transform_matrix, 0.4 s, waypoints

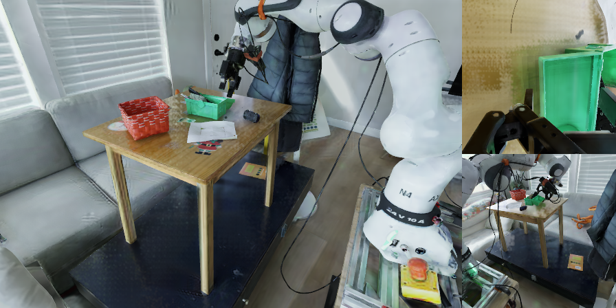R 658 -171 60, -4 63 -77, -2 77 63, 72. Camera 142 670 369, 43 -74 -52, -86 -51 0
matrix: -0.999 -0.024 -0.036 0.658 -0.041 0.772 0.634 -0.171 0.013 0.635 -0.772 0.060; gripper: 0.072

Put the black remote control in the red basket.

matrix: -0.979 -0.174 0.102 0.704 -0.077 0.791 0.606 -0.149 -0.186 0.586 -0.789 0.116
